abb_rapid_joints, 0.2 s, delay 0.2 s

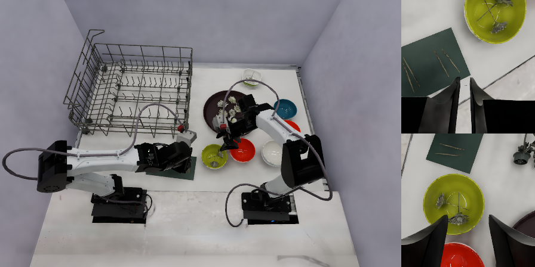R joints 19 87 58 -53 -53 -81, 214 -106 119, -20 77 -60, 97 25 0, 57. L joints -72 71 43 -25 -18 -44, 120 22 106, 46 -46 -76, -44 -86 25, 13. Camera -199 -21 976, 47 0 -88, 4 -100 2
T_ROB_R: MoveAbsJ [19.1,87.4,57.7,-53.0,-52.8,-81.1], vmax, fine, tool0;
T_ROB_R: g_MoveTo 56.8;
T_ROB_L: MoveAbsJ [-71.9,71.1,43.5,-25.2,-17.9,-43.8], vmax, fine, tool0;
T_ROB_L: g_MoveTo 12.7;

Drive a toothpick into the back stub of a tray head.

T_ROB_R: MoveAbsJ [20.7,91.2,63.2,-44.6,-38.5,-53.3], vmax, fine, tool0;
T_ROB_R: g_MoveTo 57.1;
T_ROB_L: MoveAbsJ [-75.1,78.3,48.0,-32.7,-24.6,-55.0], vmax, fine, tool0;
T_ROB_L: g_MoveTo 13.0;
